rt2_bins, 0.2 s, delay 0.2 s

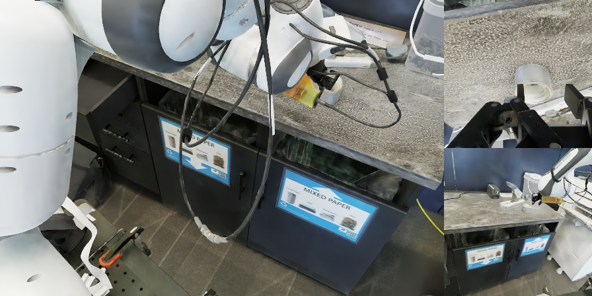R 721 47 134, 52 4 -85, -8 100 0, 51. Camera 50 -275 726, 47 44 -76, 68 -73 0

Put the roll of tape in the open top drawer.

0 139 134 129 128 130 129 108
